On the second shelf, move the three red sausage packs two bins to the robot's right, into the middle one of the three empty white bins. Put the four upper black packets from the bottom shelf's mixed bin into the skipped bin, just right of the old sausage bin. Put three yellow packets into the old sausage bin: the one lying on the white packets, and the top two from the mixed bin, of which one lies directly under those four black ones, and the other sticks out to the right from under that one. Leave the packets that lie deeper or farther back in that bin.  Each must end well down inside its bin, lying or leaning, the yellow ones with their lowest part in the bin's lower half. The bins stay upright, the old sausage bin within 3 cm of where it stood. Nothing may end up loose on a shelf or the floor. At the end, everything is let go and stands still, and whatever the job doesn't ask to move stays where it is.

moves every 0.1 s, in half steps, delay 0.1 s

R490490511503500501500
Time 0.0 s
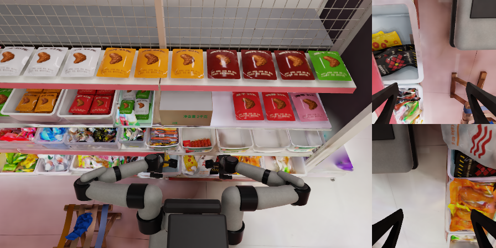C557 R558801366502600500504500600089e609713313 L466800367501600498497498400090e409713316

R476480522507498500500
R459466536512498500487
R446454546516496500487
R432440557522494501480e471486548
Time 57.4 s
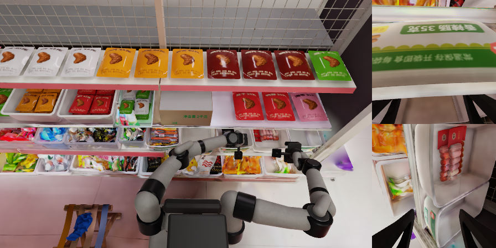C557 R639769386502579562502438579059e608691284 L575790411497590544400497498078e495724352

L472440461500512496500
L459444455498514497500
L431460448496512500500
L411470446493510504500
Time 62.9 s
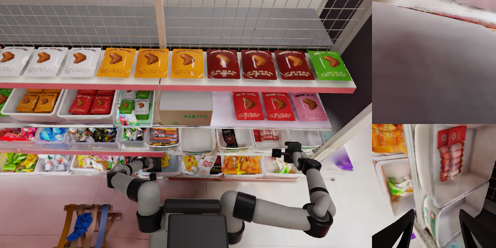C557 R639769386502579562502438579059e608691284 L450859402503593536401508487066e427744336

L500500500500500500490
L500500500500500500490
L500500500500500500495
L500500500500500500495
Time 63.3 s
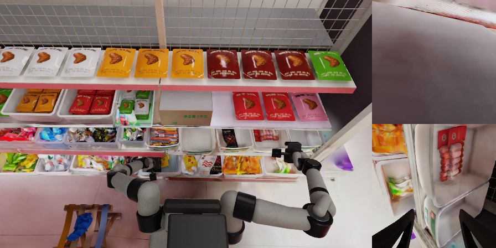C557 R639769386502579562502438579059e608691284 L450859402503593536401508487063e427743336

L509484492502506503495
L516468484507512508505
L527444475509516511500
L523424479512516516500
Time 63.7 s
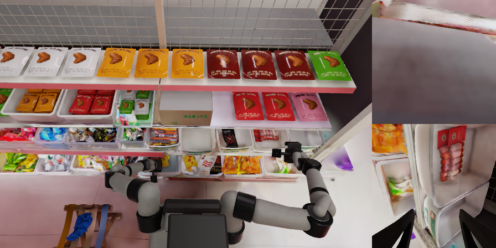C557 R639769386502579562502438579059e608691284 L453858398503593536401506491063e425741335

L526414482507512515500
L529416482499508514500
L532432476490506511500
L537450464484504508500
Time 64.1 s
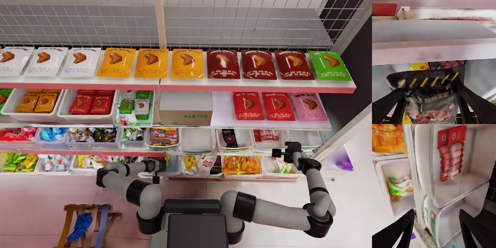C557 R639769386502579562502438579059e608691284 L461841392497592538400496502063e421728333

L548466441479504508500
L563474422475506508500
L581472409477508504500
L590468406482508501500
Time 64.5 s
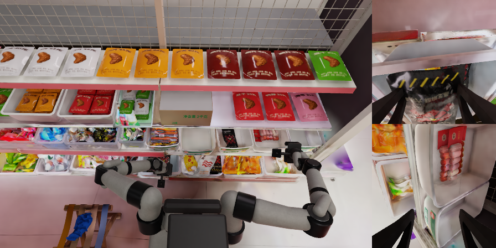C557 R639769386502579562502438579059e608691284 L471834379492597524401491507063e421723333

L593458407491508501500
L587450415498506504500
L587434427507506503500
L586424437514506503500
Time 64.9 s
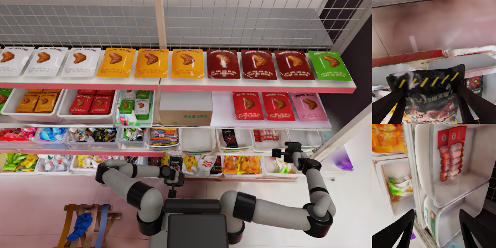C557 R639769386502579562502438579059e608691284 L489826360492598519401489512063e423721335

L588412452518506503500
L590404467523506503500
L588404487525506499500
L586408495524506497500
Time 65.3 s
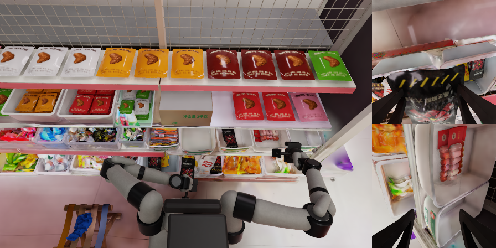C557 R639769386502579562502438579059e608691284 L507808350491594532402486513063e429720339

L576422517521504499500e567458541
L573428536520502498500e572444538
L577434561512500497500
L580442578508498498500
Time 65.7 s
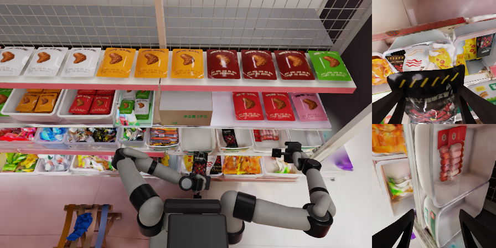C557 R639769386502579562502438579059e608691284 L522792354493589544402486514063e441714347

L579452592502494499500e567468525
L581458589496496498500e574464523
L589450601497496495500
L588454599494494494500
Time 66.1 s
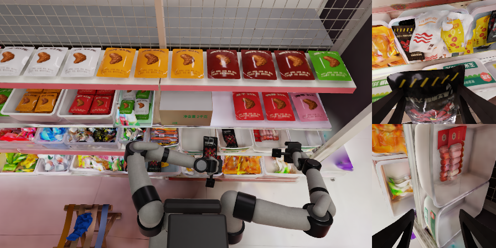C557 R639769386502579562502438579059e608691284 L538782374493589545401487509063e454709352

L582468590492494495500
L583474588493494497500e592490510
L576484576499494498500e593484503
L572486569507496496500
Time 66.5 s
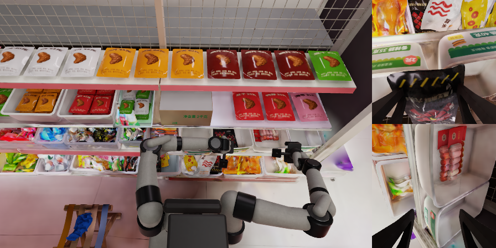C557 R639769386502579562502438579059e608691284 L553777395492591541401490503063e469710355

L565502550510498497500
L557518540509498499500
L550544533504496500500
L551562530501496502500e582534485
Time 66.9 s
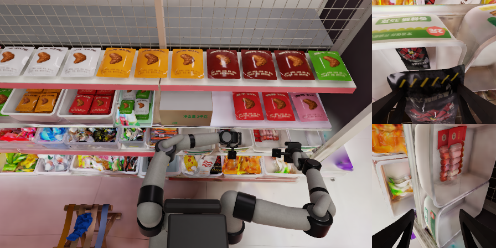C557 R639769386502579562502438579059e608691284 L564778407491588547400491498063e485712354

L547576521491498501500e587540478
L548578513485500498500
L537572508482498494500
L527566498484500493500
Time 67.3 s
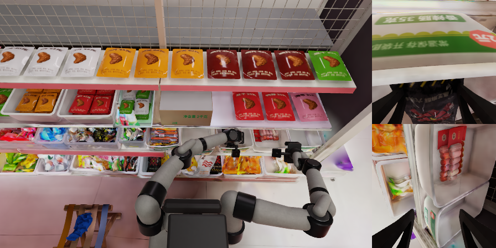C557 R639769386502579562502438579059e608691284 L571792414489590542401491495063e501719350

L523552491487502494500e533534492
L516544488490502495500e501548509
L509526488493500497514
L502512492496500500513
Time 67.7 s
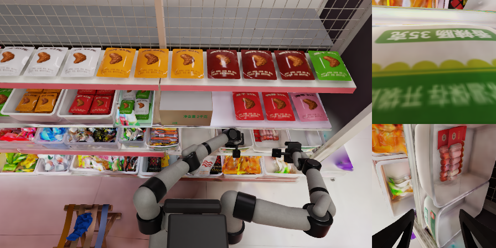C557 R639769386502579562502438579059e608691284 L574802415493593535400494495065e508725348

L503498498500500500508
L502498496
L501500497
L501498502
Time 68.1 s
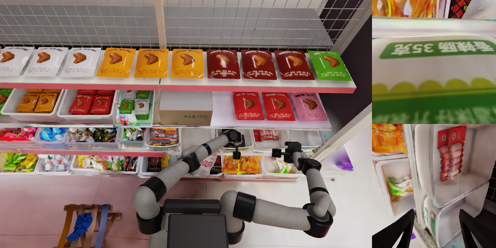C557 R639769386502579562502438579059e608691284 L574802414493594535400494496075e508727348

hold
hold
hold
hold
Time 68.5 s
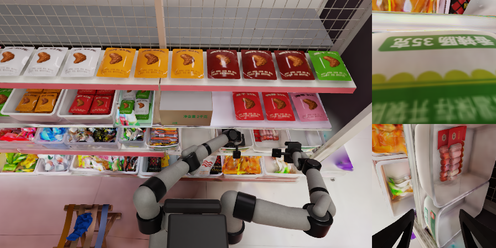C557 R639769386502579562502438579059e608691284 L574802415493593535400494496075e507726348

L502486499503500501500
L503472501508500502500
L499458505512500500500
L496454505511500498500e447508525
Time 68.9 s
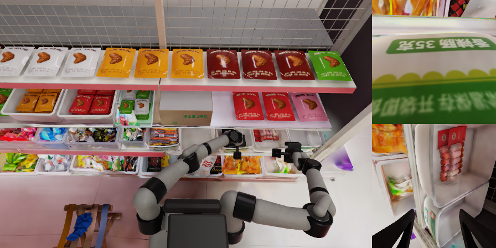C557 R639769386502579562502438579059e608691284 L575799413493593537400494496075e506725348

L486452499511500498500e432514531
L481454495510500497500
L474454480505506497500
L478440476504508495500
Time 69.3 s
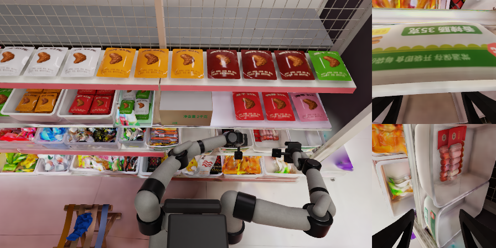C557 R639769386502579562502438579059e608691284 L575789410498590543400498499075e494725353

L464444463501508497500
L446448458499508498500
L419466451497508502500
L399478449496504505500e397452499
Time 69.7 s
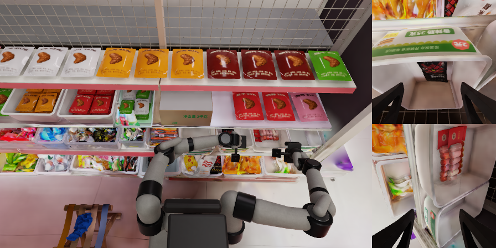C557 R639769386502579562502438579059e608691284 L569778400505590543400502508075e478721356

L381502446491502508500e393450490
L377510450491500508500
L379526458492496507500
L380542460490496506500
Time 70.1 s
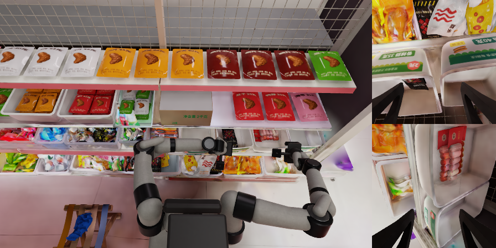C557 R639769386502579562502438579059e608691284 L547778388502593538401497511075e458713354

L382552471489496504500e416482464
L382558478490494503500e420486460
L380566486492494502500
L385564495495494499500
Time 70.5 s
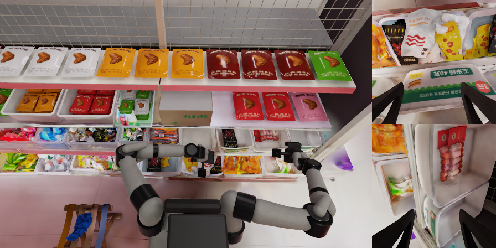C557 R639769386502579562502438579059e608691284 L524790381498595530400495509075e441712347

L381570500493494500500
L380572502494494501500
L382570510496494500500
L379570512496492500500
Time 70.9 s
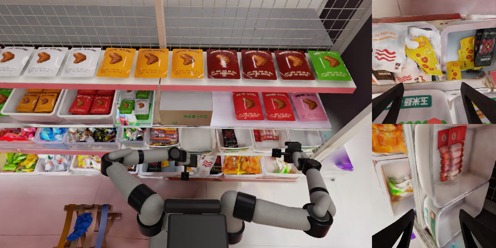C557 R639769386502579562502438579059e608691284 L502803381498597526400497506075e428712339

L376570512496490498500
L378570510496490498500
L382566510496492500500
L390562510497492499500
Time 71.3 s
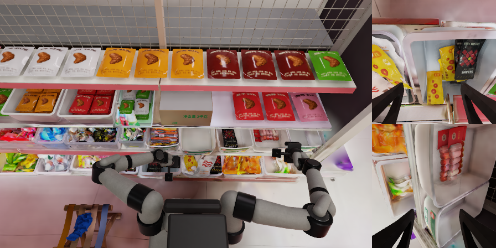C557 R639769386502579562502438579059e608691284 L478817384499597523400499500075e421714332

L406554507499494498508
L414548505497494499508
L433538505497496499511
L444530508500496500507
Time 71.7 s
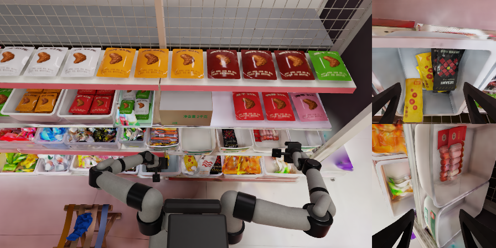C557 R639769386502579562502438579059e608691284 L460828385499598521400500495084e418717329

L472514508
L489504504
L498498504
L500498504
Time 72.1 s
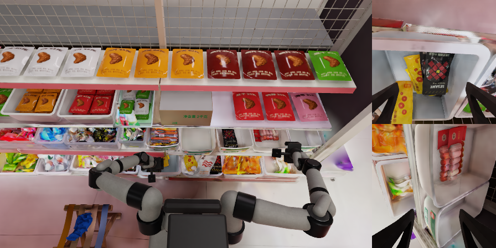C557 R639769386502579562502438579059e608691284 L454831386499598521400500493089e418718329

L499498505
L499498505
hold
hold
hold
